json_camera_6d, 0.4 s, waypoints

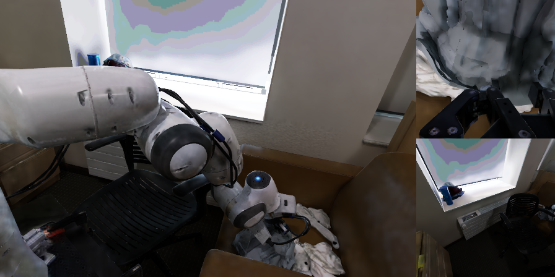R 269 349 907, 36 67 65, -49 -45 74, 39. Camera 500, 8 -88 -48
{"arm": {"position": [0.269, 0.349, 0.907], "rotation": [-0.792, 0.586, -0.170, -0.494, -0.453, 0.742], "gripper": 0.039}}

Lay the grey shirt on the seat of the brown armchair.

{"arm": {"position": [0.269, 0.356, 0.911], "rotation": [-0.781, 0.597, -0.183, -0.514, -0.449, 0.731], "gripper": 0.000}}
